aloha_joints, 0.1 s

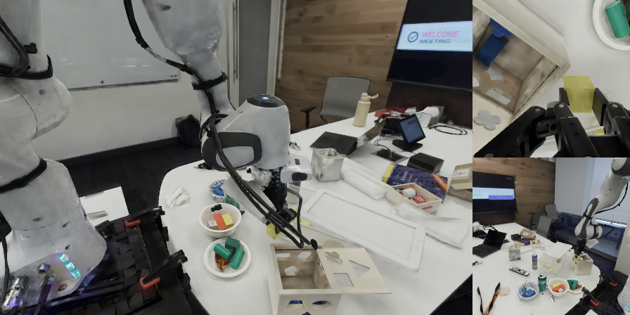R joints -31 20 10 -147 2 175 -31, 456 -155 198, 16 1 -99, -12 99 -1, 29. Camera 133 -493 636, 46 76 -46, 85 -52 0
[-0.540, 0.349, 0.176, -2.559, 0.031, 3.052, -0.545, 0.33]

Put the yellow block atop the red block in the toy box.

[-0.706, 0.389, 0.262, -2.472, 0.036, 2.980, -0.716, 0.00]
